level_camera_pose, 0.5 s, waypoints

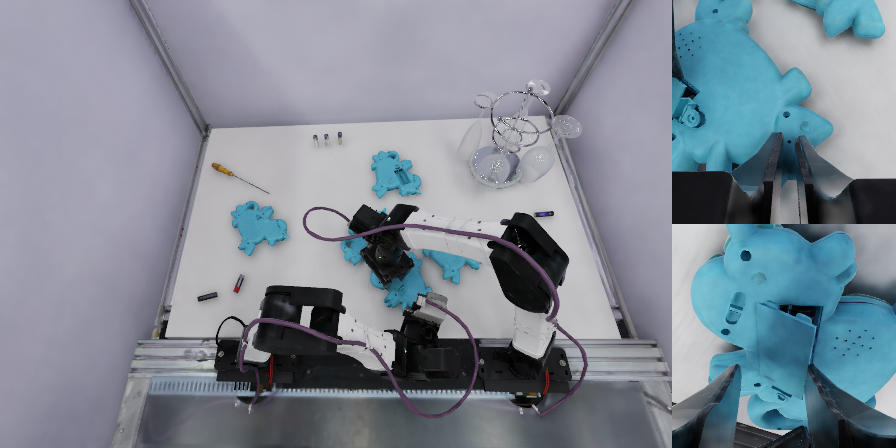R 82 888 333, -6 100 5, 84 2 55, 36. L 151 890 264, 33 30 90, 94 1 -35, 8. Camera 934, -6 87 49, 100 6 0
R520722333494600505584502555036 L538722316533530590594501465008

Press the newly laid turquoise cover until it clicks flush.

R520718335490599510584502555030 L536729315532535588592509463008
